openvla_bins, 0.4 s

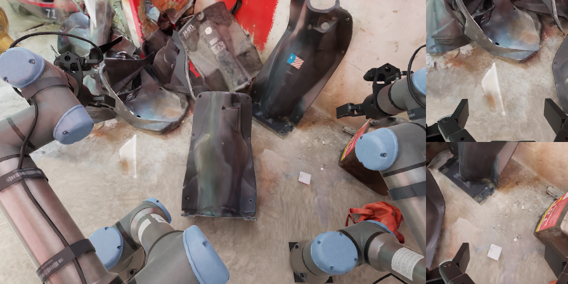R 450 -84 761, 1 11 99, 100 1 -1, 87. L -366 -110 745, -1 10 100, 100 1 1, 88. Camera 980, 3 -57 -82

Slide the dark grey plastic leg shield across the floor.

128 128 128 128 128 128 254 142 140 129 128 125 115 255
